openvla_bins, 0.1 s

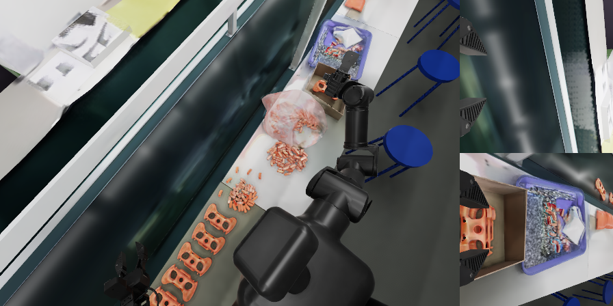R 516 -360 1048, 35 -38 86, 88 45 -16, 59. L -388 378 834, -46 -43 78, 82 -53 19, 59. Camera 1018, 0 -34 -94

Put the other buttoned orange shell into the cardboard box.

done
